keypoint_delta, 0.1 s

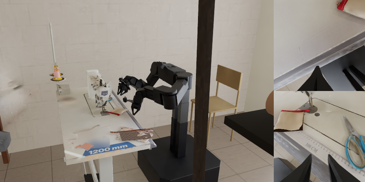R -148 734 1936, -47 58 -67, -82 0 58, 30. L -21 758 1591, -25 97 6, 15 -2 99, 0. Base. Camera 805, 0 34 94, 100 0 0

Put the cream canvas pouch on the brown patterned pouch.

R500500500504500497496500503 L490501528496499503493499504 B500500501
